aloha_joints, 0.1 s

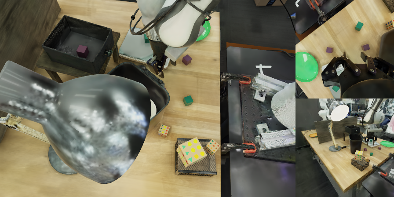R joints -26 20 10 -138 -2 144 20, 414 -106 59, -24 10 -97, 57 82 -6, 62. Camera 439 331 691, 4 -44 -90, -99 -13 2
[-0.449, 0.353, 0.177, -2.403, -0.041, 2.506, 0.346, 0.71]

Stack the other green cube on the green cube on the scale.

[-0.418, 0.208, 0.193, -2.614, 0.029, 2.637, 0.497, 0.71]
